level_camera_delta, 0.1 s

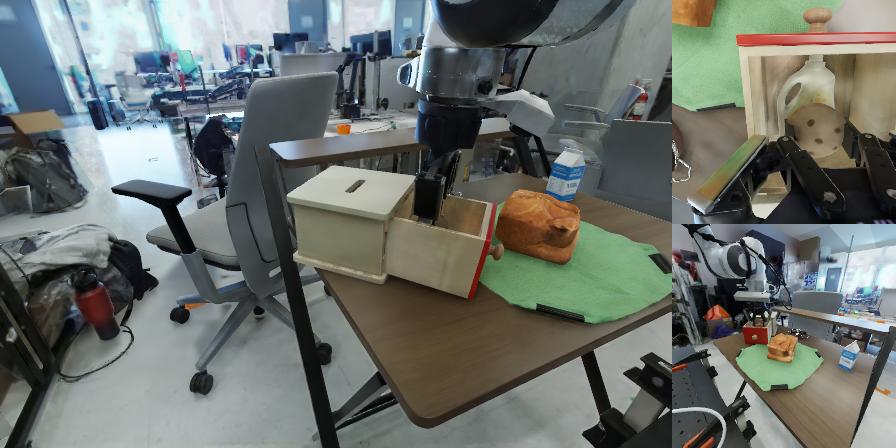R 125 211 408, -5 100 3, -45 0 -90, 46. Camera 281, -1 46 89, 100 2 0

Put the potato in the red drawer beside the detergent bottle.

R502498498500500500459
